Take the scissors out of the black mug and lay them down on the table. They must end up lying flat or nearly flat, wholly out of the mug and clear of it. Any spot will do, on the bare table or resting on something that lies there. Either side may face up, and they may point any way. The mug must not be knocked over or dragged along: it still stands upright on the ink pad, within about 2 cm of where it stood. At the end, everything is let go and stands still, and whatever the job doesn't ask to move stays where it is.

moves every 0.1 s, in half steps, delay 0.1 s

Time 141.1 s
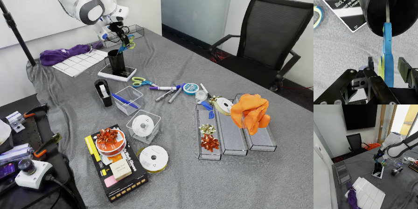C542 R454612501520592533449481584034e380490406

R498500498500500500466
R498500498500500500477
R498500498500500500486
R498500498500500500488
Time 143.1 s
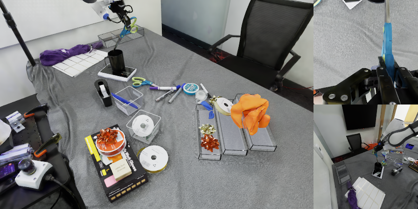C542 R461587504522591535449480584013e376484401

R506482494496500504490
R504496494496500504490
R504496494496500504490
R504496494
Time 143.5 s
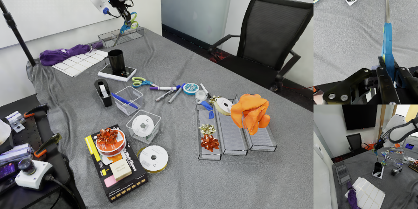C542 R461585504521592534449480584013e375483400

R506494498
R506492500
R504494502
hold
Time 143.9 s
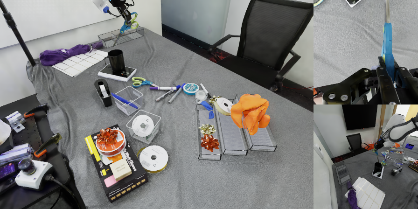C542 R461584503520592533450481584013e375483400

hold
hold
hold
hold
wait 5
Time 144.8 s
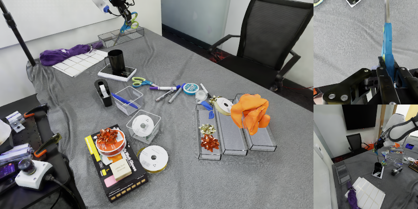C542 R461584503520592533449481584013e375483400

hold
R476504485494500498490
R451510469488500498490
R447510467488500500490
R429508452484502500490
R419504438480504500490
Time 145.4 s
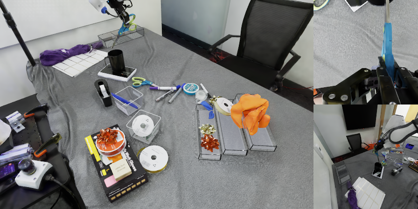C542 R457587502520594528447486584013e373482400

R412502426476506497490
R427496436482506500490
R423500434482506500490
R422504430478506499490
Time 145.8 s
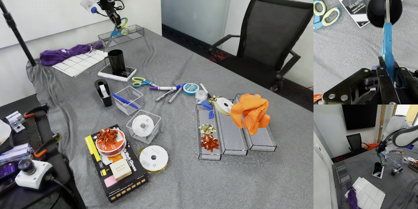C542 R447589496521596518448496585013e368479398

R414510424474506497490
R429506438480506498490
R427508438478506497490
R425512434476506497490
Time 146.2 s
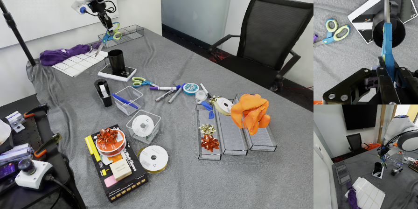C542 R437592489523597506449507585013e364476396

R418518428472506497490
R433512442478504497490
R431516442478504497490
R431522440474504495490
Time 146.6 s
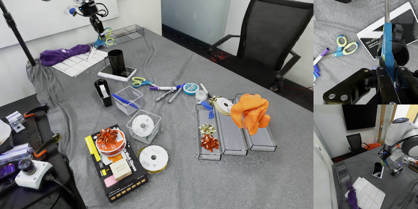C542 R428596482524597493449519584013e361475396

R425530434470506495490
R439520449478504497490
R439528453478504497490
R441536451476504495490
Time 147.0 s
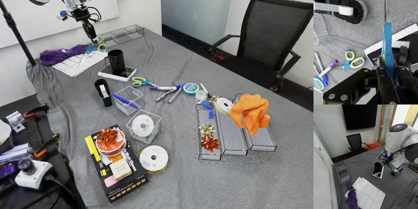C542 R420600476526595481450530582013e359475397

R433550446470504495490
R445542459478504497490
R447552465478504497490
R451558463476504495490
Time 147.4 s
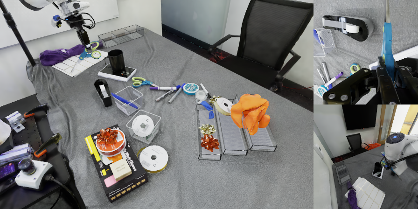C542 R412606470527591469452541577013e358477400

R449568459472504495490
R459554471478504495490
R463562477478504495490
R468566481478504495490
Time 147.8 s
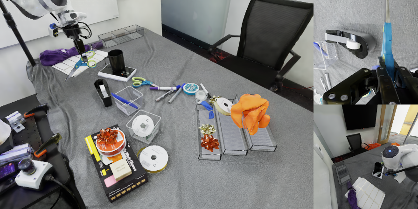C542 R406615465527586458453551572013e357480406

R468576481476504495490
R476562487480502496490
R480562492482502496490
R486556496486502496490
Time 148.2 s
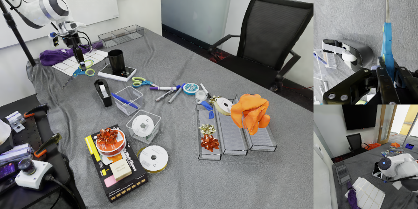C542 R402625462528581449454558567013e358486414

R488550498488502498490
R490546498488502498490
R490536498490502498490
R492530500492502496490
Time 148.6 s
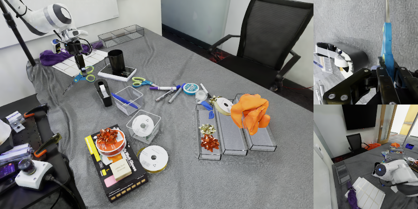C542 R401634461528578444454563563013e358493420

R492524500
R492518500
R492516498
R492516498
